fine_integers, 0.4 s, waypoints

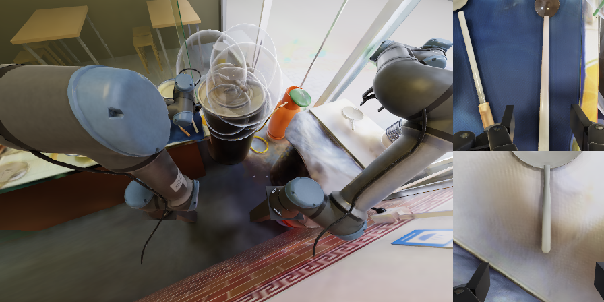R 486 -836 185, -8 4 -100, -49 -87 0, 87. L 486 207 118, 36 16 -92, 42 -91 0, 50. Camera -134 -2 747, 50 -2 -86, 0 -100 2
48612,-83633,18496,-30148,7904,1349,8720,48564,20706,11789,-29264,-6441,-5970,5017

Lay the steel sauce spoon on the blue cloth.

48615,-83632,18494,-30146,7886,1342,8759,46051,21984,21301,-29413,-7422,-4510,7638
